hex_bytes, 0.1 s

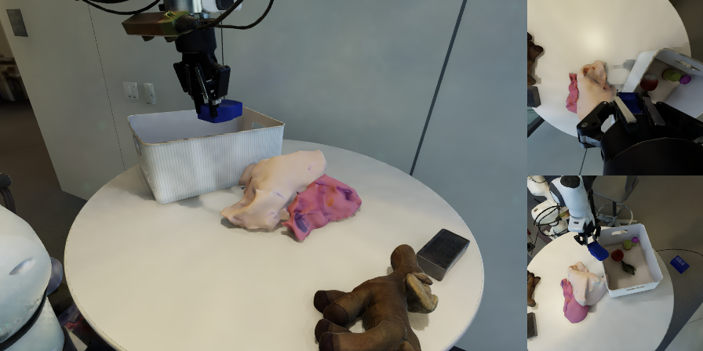R -116 123 555, 8 99 12, -80 -1 61, 40. Camera 353, 1 44 90, 100 -3 0

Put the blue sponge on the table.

86572C85583C80899AFF9
